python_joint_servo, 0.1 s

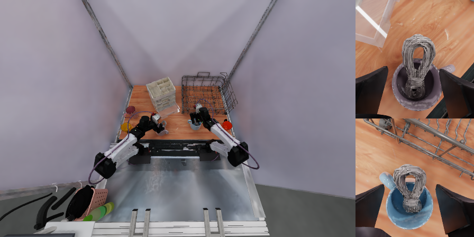R joints 23 57 36 -19 4 -3, 271 -201 125, 73 25 -64, 38 -92 8, 82. L joints -31 46 24 -9 16 6, 209 126 118, 55 -66 -51, -74 -66 5, 82. Camera -164 3 936, 47 -4 -88, -4 -100 2
right.servo_j([0.408, 0.990, 0.626, -0.324, 0.064, -0.057])
right.gripper.move(0.082)
left.servo_j([-0.544, 0.810, 0.420, -0.158, 0.273, 0.112])
left.gripper.move(0.082)

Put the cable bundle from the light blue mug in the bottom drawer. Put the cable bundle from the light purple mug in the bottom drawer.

right.servo_j([0.416, 1.048, 0.584, -0.217, 0.071, -0.063])
left.servo_j([-0.527, 0.929, 0.328, 0.164, 0.392, 0.107])
